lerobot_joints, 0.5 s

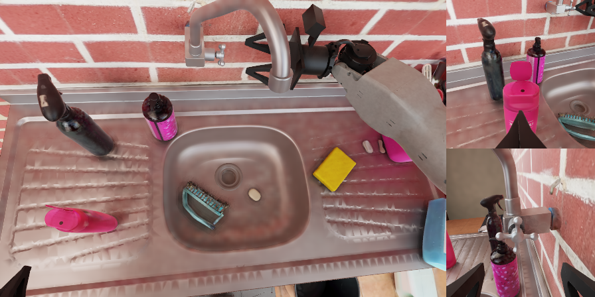R joints -47 -40 57 78 -61 1 55, 664 -46 263, 10 99 0, 99 -10 -8, 68. L joints -44 -1 36 -142 15 22 45, 315 330 247, 92 -34 -21, -34 -94 0, 0. Camera 349 82 662, 30 -13 -94, -10 -99 10
{"right_j1.pos": -46.6, "right_j2.pos": -40.3, "right_j3.pos": 56.9, "right_j4.pos": 77.8, "right_j5.pos": -60.6, "right_j6.pos": 1.0, "right_j7.pos": 55.2, "right_grip.pos": 76, "left_j1.pos": -44.1, "left_j2.pos": -0.7, "left_j3.pos": 36.2, "left_j4.pos": -142.2, "left_j5.pos": 15.4, "left_j6.pos": 21.8, "left_j7.pos": 44.9, "left_grip.pos": 0}

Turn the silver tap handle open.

{"right_j1.pos": -47.6, "right_j2.pos": -36.8, "right_j3.pos": 57.8, "right_j4.pos": 77.9, "right_j5.pos": -59.6, "right_j6.pos": -0.1, "right_j7.pos": 52.7, "right_grip.pos": 76, "left_j1.pos": -44.1, "left_j2.pos": -0.7, "left_j3.pos": 36.2, "left_j4.pos": -142.2, "left_j5.pos": 15.4, "left_j6.pos": 21.8, "left_j7.pos": 44.9, "left_grip.pos": 0}
